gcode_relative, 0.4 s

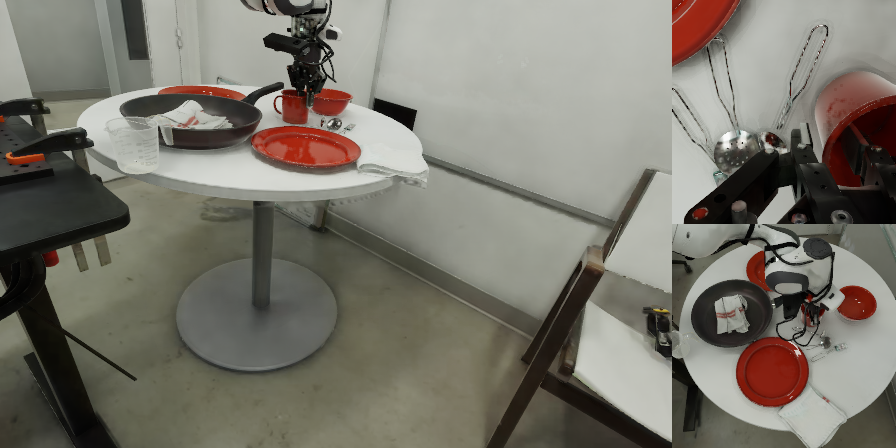R 801 -16 65, 10 3 -99, 0 100 3, 28. Camera 26 -760 307, 69 51 -51, 65 -75 13

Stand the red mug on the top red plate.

G91 G1 X0.1 Y0.3 Z0.6 A0.0 B0.0 C0.0 S28.2
